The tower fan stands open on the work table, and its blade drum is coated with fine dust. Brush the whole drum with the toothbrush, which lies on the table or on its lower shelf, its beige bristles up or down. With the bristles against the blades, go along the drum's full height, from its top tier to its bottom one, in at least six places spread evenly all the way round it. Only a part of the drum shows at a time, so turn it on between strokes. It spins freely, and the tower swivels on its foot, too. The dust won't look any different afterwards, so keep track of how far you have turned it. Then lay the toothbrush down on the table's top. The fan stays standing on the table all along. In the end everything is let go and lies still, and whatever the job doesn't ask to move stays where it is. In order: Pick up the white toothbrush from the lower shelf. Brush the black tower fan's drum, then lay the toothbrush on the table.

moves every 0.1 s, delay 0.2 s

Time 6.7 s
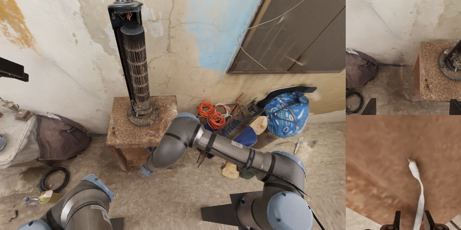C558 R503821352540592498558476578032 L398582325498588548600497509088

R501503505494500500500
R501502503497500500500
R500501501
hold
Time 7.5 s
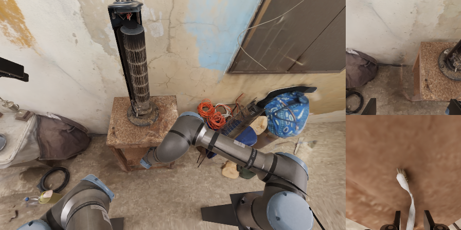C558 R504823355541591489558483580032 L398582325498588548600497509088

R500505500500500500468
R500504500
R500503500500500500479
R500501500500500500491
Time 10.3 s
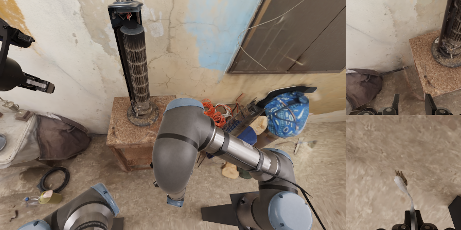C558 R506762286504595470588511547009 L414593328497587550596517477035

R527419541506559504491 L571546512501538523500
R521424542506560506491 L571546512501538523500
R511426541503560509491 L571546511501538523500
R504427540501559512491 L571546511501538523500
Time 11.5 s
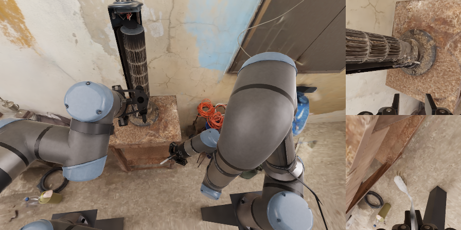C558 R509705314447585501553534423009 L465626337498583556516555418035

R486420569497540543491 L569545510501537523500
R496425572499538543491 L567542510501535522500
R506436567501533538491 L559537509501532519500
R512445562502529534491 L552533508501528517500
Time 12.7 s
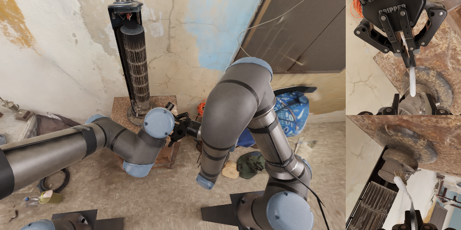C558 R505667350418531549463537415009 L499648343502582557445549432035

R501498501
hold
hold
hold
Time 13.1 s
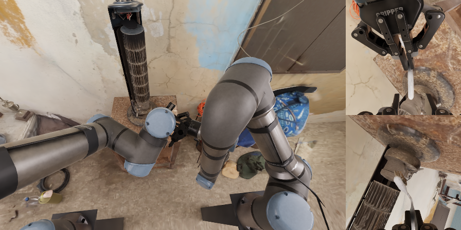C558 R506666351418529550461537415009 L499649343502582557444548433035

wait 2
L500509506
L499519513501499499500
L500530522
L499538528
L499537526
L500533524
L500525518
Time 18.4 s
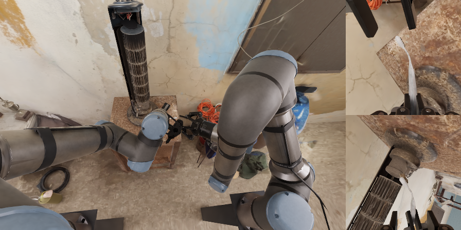C558 R519658345419533548467542415040 L495659354504575566451559436010

R550449504511485479500 L440472514539485478490
R548449505511485479500 L439472513539485478490
R547449506511485479500 L440473513538485478490
R545450506510486480500 L444475511535486480490
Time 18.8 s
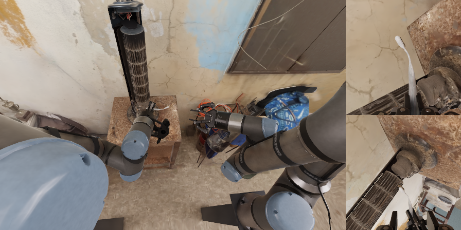C558 R532646346420544541487554417040 L482652358506551586470583453010

R543452505510486481500 L449477510532487481490
R537459504508489484500 L458482507526490485490
R531465503507491487500 L466485506521492487490
R521476502505494491500 L476490504515494491490
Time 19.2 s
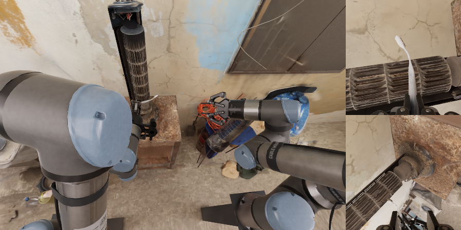C558 R542635348424554536506562422040 L469646361501522597490597478010

R513484501503496495500 L483494502511496494490
R507491500502498497500 L490497501506498496490
R504495500 L494499500504499498490
R502497500 L497500500
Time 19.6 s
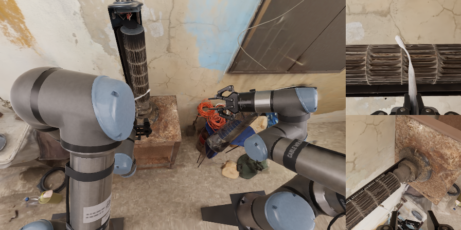C558 R548629349427559534516564425040 L462643363497508600499600492010

R501498500
hold
hold
hold
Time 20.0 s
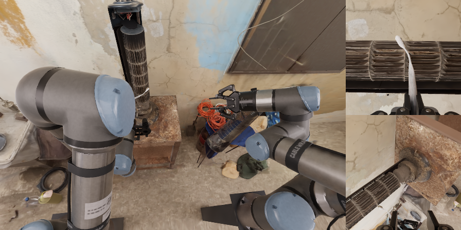C558 R549628348427559534518564426040 L461642363497505600501600495010

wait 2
L500490501
L499480503
L499461505
L498445506
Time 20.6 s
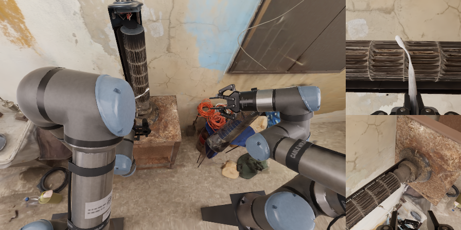C558 R549627349427559534517565426040 L461642363497505600501600495010

L497430508
L497419509
L496413509
L496409509
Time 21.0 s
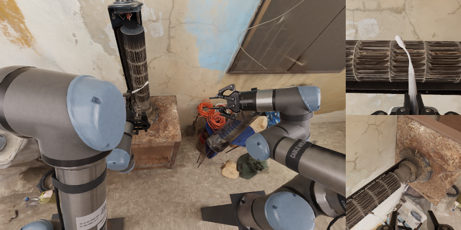C558 R549627349427559534517565426040 L461631365497505600501600495010

L496410509
L496412508
L497422507
L497430506
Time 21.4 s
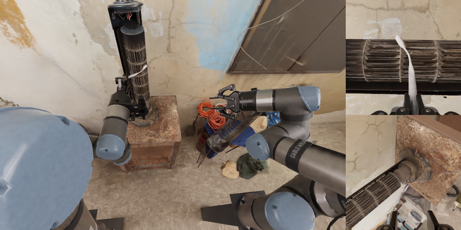C558 R549628349427559534517565426040 L460610367497505600501600495010

L498444504
L498455503
L499468502
L499477501
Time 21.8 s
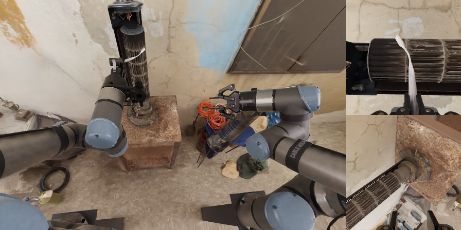C558 R549628349427559534517565426040 L459593369497505600501600495010

L499486501
L499491500
L499495500
L500496500
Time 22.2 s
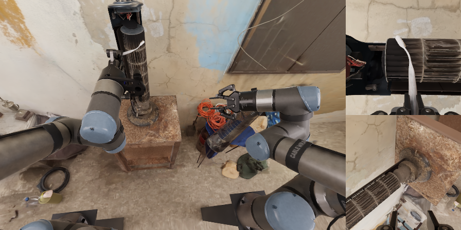C558 R549628348427559534517565426040 L459587370497505600501600495010

L500497500
L500498500
L500498499
hold
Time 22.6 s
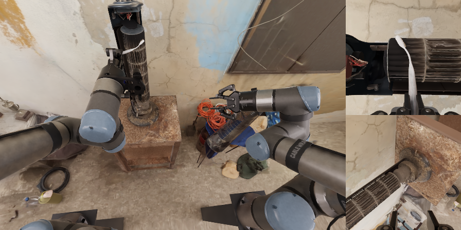C558 R549628348427559534517565426040 L459587370497505600501600495010

hold
hold
hold
hold
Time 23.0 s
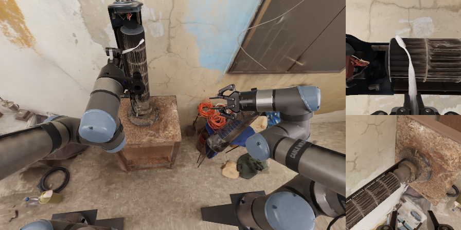C558 R549628348427559534517565426040 L459586370497505600501600495010

hold
L496501502
L492501505
L491501507
L491501508
L490501508
L490501507
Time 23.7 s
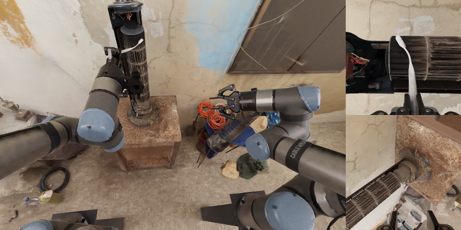C558 R549628348427559534517565426040 L458586370497505600501600495010

L492506506
L494511503
L496523502
L498534500
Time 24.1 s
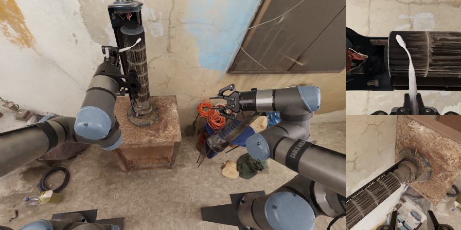C558 R549628348427559534517565426040 L456586372497505600501600495010

L498546499
L499554498
L499559498
L499562498
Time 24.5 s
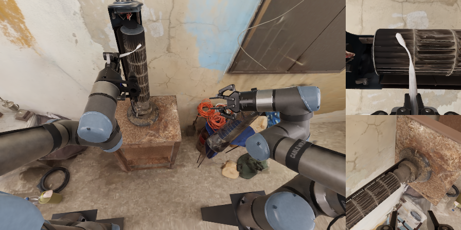C558 R549628348427559534517565426040 L455593372497505600501600495010

L499564498
L499564497
L499565497
L499565497
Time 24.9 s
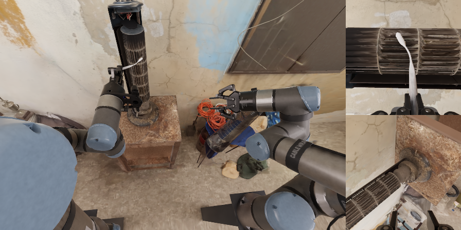C558 R549628348427559534517565426040 L455608371497505600501600495010

L498565497
L499565497
L499565497
L499565497
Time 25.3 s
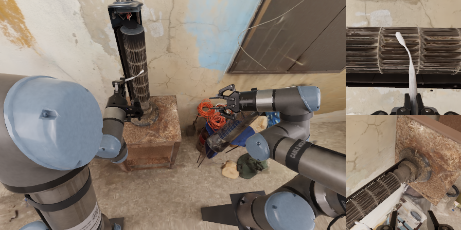C558 R549628348427559534517565426040 L455623371497505600501600495010

L499565498
L499564498
L499564498
L498564497
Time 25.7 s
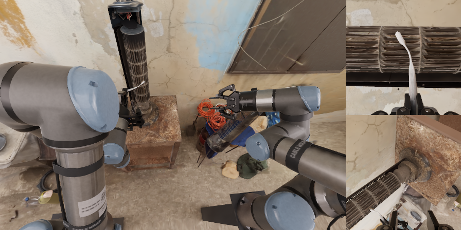C558 R549628348427559534517565426040 L454638370497505600501600495009

L498565497
L498565497
L499561498
L499557498
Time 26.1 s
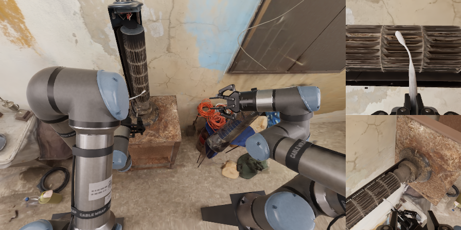C558 R549628348427559534517565426040 L454654370497505600501600495009

L499547498
L499538499
L499526499
L500516500
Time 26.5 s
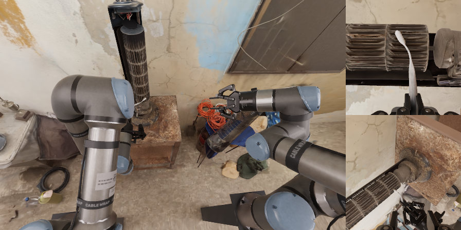C558 R549628348427559534517565426040 L454667369497505600501600495009

L500509500
L500505500
L500503500
hold
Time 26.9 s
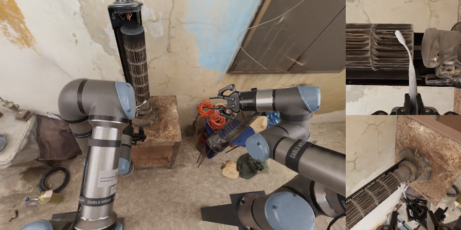C558 R549628348427559534517565426040 L454672369497505600501600495009

hold
hold
hold
hold
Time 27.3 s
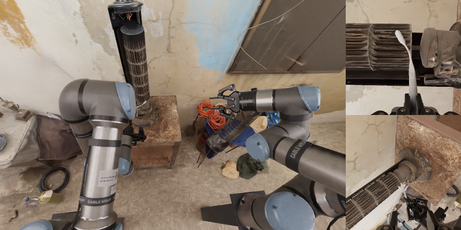C558 R549628349427559534517565426040 L454672369497505600501600495009

hold
L500498496
L500496493
L497481490
L494466488
L490438491
L487416493
L485398497
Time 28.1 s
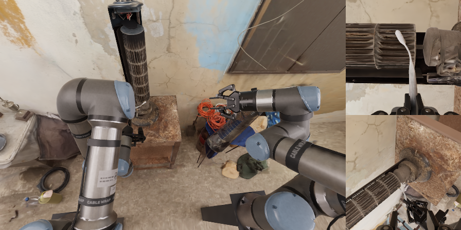C558 R549628349427559534517565426040 L453669367497505600501600495009

L483387499
L482380500
L481377501
L481376503
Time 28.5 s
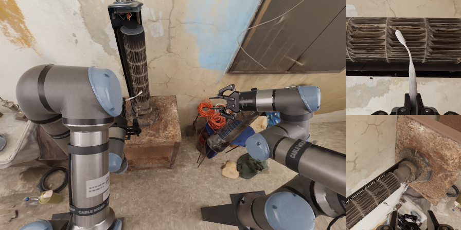C558 R549628349427559534517565426040 L450646367497505600501600495009

L481375505
L483382506
L485388506
L489408507
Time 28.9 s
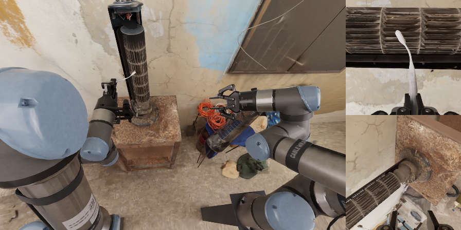C558 R549628349427559534517565426040 L445617368497505600501600495009

L492427507
L498450507
L502468508
L506481507
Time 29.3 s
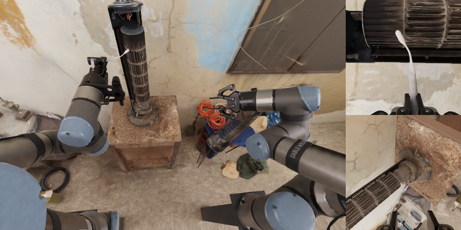C558 R549628349427559534517565426040 L442594370497505600501600495009

L509488506
L512492504
L514493502
L516495501
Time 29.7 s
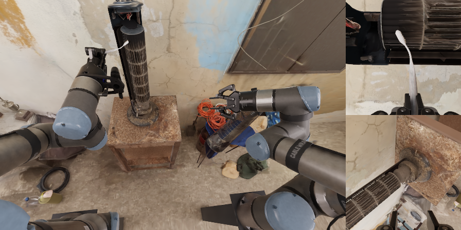C558 R549628349427559534517565426040 L443588372497505600501600495009

L516496502
L517497502
L518497503
L516498504
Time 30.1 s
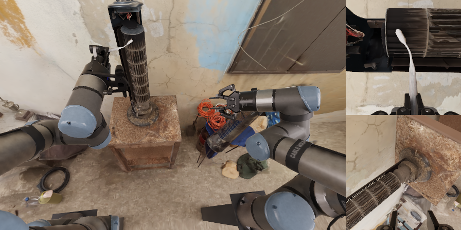C558 R549628349427559534517565426040 L447587373497505600500600495009

L514499504
L510505503
L506510502
L503522500
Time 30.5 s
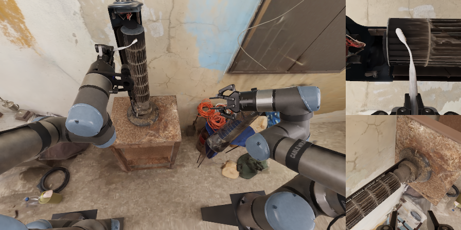C558 R549628349427559534517565426040 L451587373497505600500600495009

L501532499
L500545498
L500553497
L500558497
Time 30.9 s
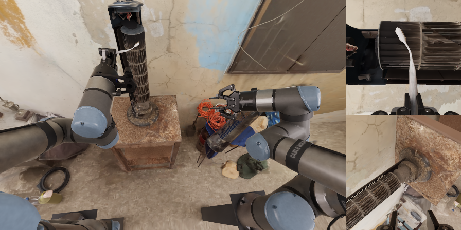C558 R549628349427559534517565426040 L452591374497505600500600495009

L499561497
L499563497
L499564496
L499564496
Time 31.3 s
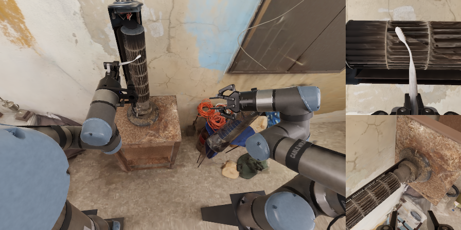C558 R549628349427559534517565426040 L452604374497505600500600495009

L499564496
L499564496
L499564496
L499564497
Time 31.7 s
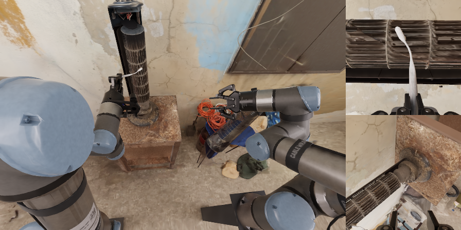C558 R549628349427559534517565426040 L452620373497505600500600495009

L499564497
L499563497
L499563497
L499564497
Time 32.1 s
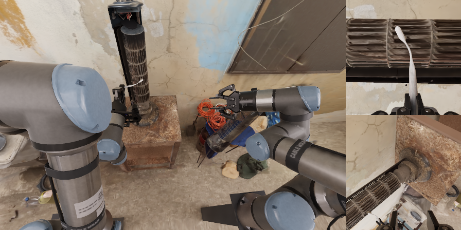C558 R549628349427559534517565426040 L451635372497505600500600495009

L499564497
L499564497
L500564497
L500560497
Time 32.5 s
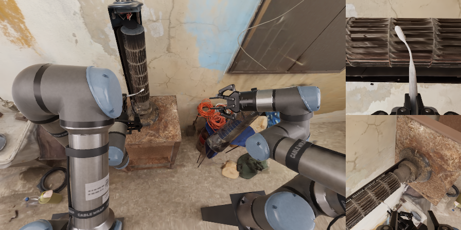C558 R549628349427559534517565426040 L451650372497505600501600495009

L499556498
L499546498
L499536498
L499524499
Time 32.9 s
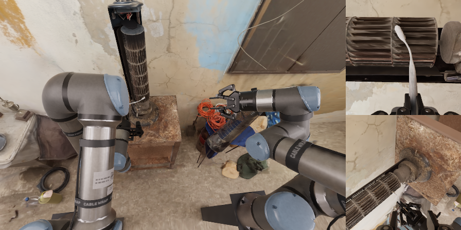C558 R549628349427559534517565426040 L451665371497505600501600495009

L500514499
L500507500
L500503500
hold
